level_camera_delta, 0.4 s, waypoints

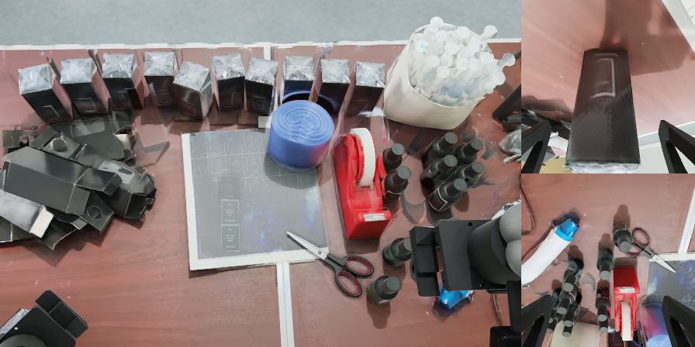R 240 523 91, 0 100 1, -100 0 -4, 89. L -269 661 23, -32 90 30, -67 0 -74, 89. Camera 745, 4 93 36, 100 -4 0

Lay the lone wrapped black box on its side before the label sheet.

L497510497502499504500
